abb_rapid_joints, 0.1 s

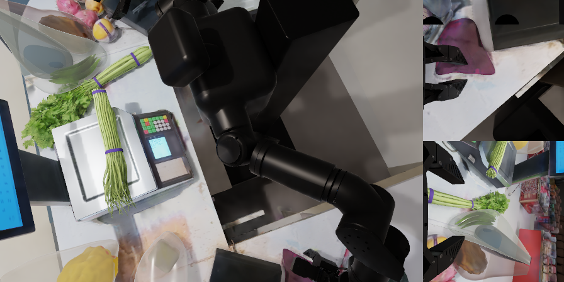R joints 25 -21 -75 -153 0 74 97, 266 -444 261, 74 34 -58, 40 -92 -3, 108. L joints 124 41 55 -87 20 -25 -34, -143 657 37, 0 0 -100, -69 -73 0, 35. Camera 118 331 1054, -8 -22 -97, -94 34 0
T_ROB_R: MoveAbsJ [25.3,-20.9,-75.4,-152.9,-0.4,74.4,96.6], vmax, fine, tool0;
T_ROB_R: g_MoveTo 107.8;
T_ROB_L: MoveAbsJ [124.1,40.9,54.7,-87.0,20.3,-25.5,-33.7], vmax, fine, tool0;
T_ROB_L: g_MoveTo 34.5;

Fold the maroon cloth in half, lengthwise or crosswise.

T_ROB_L: MoveAbsJ [123.9,41.1,54.4,-87.2,20.1,-24.8,-33.2], vmax, fine, tool0;
T_ROB_L: g_MoveTo 33.8;
